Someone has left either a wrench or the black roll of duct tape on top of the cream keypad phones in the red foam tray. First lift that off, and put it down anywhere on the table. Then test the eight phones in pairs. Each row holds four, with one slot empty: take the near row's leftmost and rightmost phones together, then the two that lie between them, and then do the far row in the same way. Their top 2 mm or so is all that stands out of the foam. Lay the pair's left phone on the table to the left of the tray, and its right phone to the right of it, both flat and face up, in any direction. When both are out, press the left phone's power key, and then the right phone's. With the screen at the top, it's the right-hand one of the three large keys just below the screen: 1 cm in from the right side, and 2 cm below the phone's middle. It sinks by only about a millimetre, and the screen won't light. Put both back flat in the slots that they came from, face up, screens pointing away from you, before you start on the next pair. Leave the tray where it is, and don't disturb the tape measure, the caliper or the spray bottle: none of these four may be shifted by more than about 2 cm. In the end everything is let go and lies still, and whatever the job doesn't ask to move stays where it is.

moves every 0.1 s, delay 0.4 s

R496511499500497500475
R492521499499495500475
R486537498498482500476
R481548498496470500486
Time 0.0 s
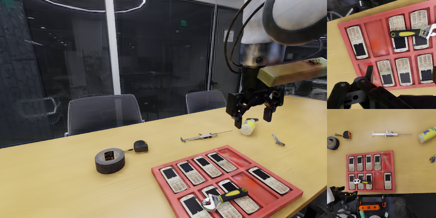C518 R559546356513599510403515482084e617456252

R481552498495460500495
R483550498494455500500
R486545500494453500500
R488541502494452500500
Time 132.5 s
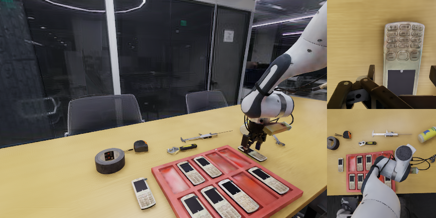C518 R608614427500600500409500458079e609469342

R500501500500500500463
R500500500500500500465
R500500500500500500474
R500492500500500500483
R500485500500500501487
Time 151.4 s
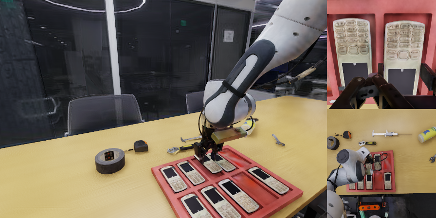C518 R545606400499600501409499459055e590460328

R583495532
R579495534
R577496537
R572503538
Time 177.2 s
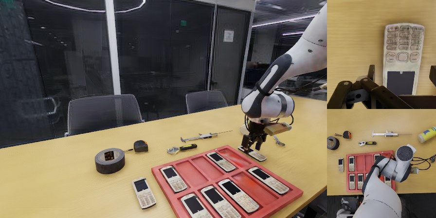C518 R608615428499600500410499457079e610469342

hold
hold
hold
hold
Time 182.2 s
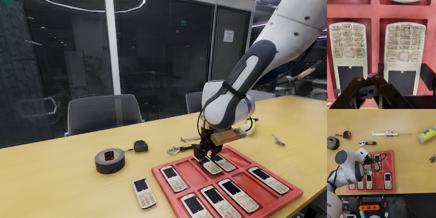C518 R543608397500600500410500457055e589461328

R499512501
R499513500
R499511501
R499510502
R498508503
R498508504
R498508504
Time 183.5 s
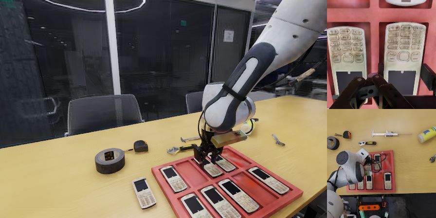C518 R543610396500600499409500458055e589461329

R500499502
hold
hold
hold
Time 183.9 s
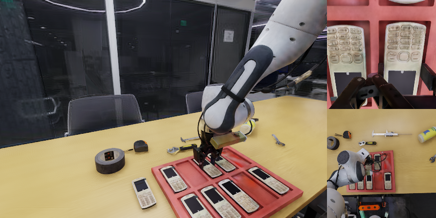C518 R543612397500600499409500458055e588462330

hold
hold
hold
hold
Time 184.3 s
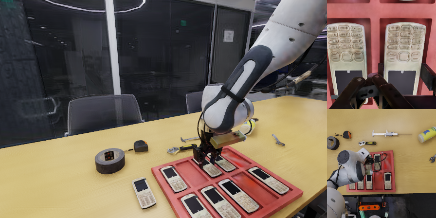C518 R543611398500600499409500458055e588462331

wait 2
R500499499500500500518
R500499499500500500518
R500490499500500500518
R499481498500500500512
R482475490
R466471481
R442477468499500500505
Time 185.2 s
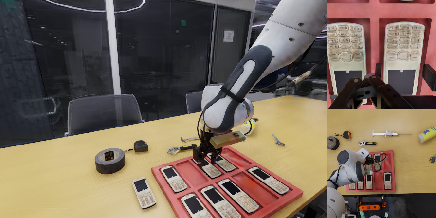C518 R543611398500600499409500458066e588462330

R426485460499500500505
R417492456
R416497457
R416501460
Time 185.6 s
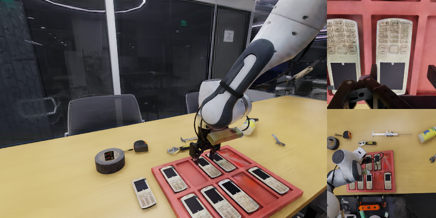C518 R537606396500600501409501458074e587461327

R417505463
R418512466
R419518468
R434528475
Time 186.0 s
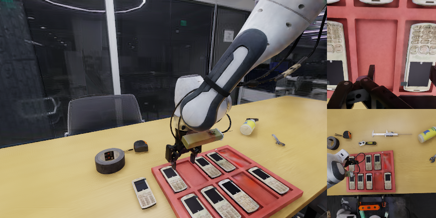C518 R512602382500600501410500457079e580460323

R448535482
R469537493
R484535501
R492524506
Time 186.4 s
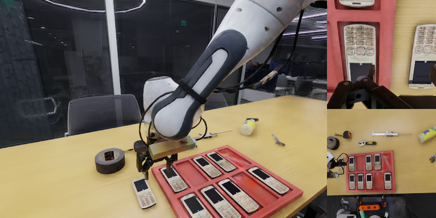C518 R488603370500600501410500457079e570465323

R495514506
R494506504
R494502502
R495502501
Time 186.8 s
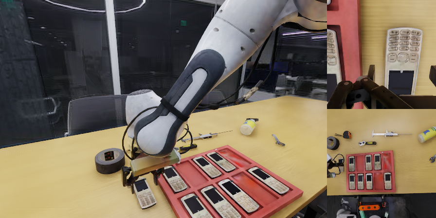C518 R479612366501600500410501457079e562472325

R495502501
R496503500
R497503500
R498502499
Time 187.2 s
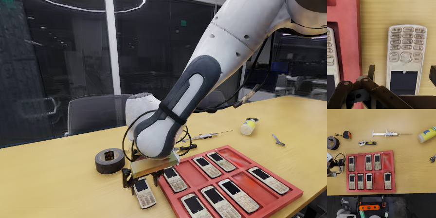C518 R479614367501600500410501457079e561474327

R498501499
hold
hold
hold
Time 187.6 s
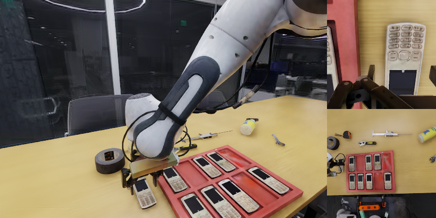C518 R478615367501600500409501458079e561475327

hold
hold
hold
hold
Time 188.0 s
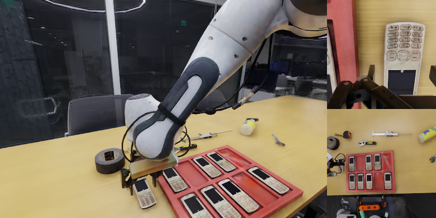C518 R478615367500600500409500458079e560475327

R501500500500500500463
R501500500500500500463
R501500500500500500465
R501500500500500500474
R501492500500500500483
R501485500500500500487
R507471503500500500487
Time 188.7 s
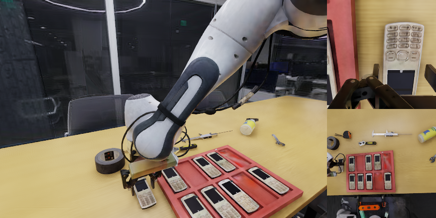C518 R478615367500600500409500458063e560475327

R513457505500500500487
R540457516
R565462523
R587475528
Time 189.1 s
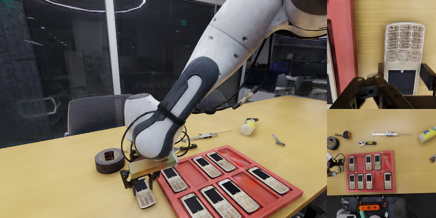C518 R477614367500600500409500458055e561474327

R597484528497499499490
R596490527
R591492525
R575497518
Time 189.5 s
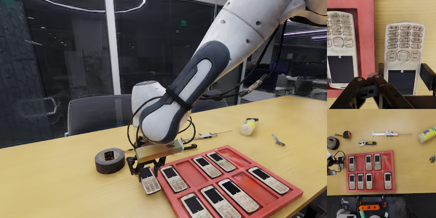C518 R485605374500600502409501459055e567469326

R560502513
R537508503
R520512497
R509508494
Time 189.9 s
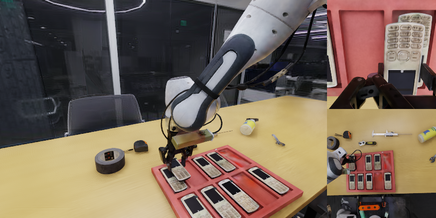C518 R512604386502600500409501459055e579463327

R504505495
R502502497
R502500498
R502500499
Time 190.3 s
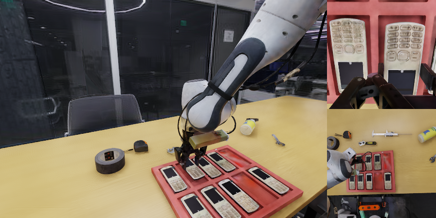C518 R524607390501600500409501459055e583462328

R502500499
R502499498
R502499498
R501498498
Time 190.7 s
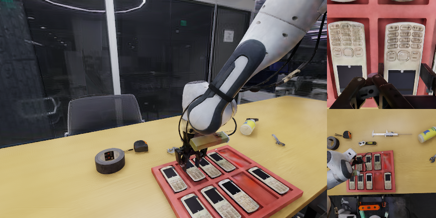C518 R524608389501600500409501459055e583462328

R501498499
R501497499
R501497499
R501497499
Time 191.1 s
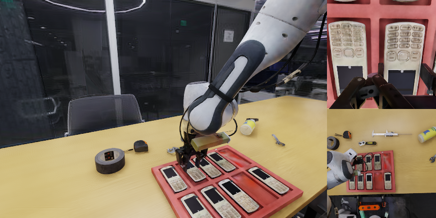C518 R524608389500600499409500458055e583462328

R500500501
R499503502
R499506502
R499509502
